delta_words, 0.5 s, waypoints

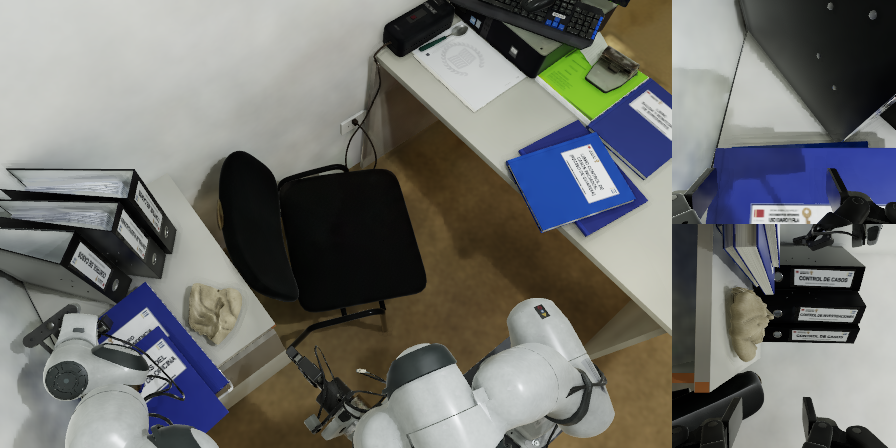R -105 1297 206, -72 -1 70, 1 -100 0, 54. L -597 1262 241, -36 85 39, 74 1 67, 89. Camera 1358, 0 92 39, 100 0 0

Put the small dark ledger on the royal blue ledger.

R left 46 down 9 near 73 ccw 10 open 1 L left 50 down 10 away 33 tipaway 0
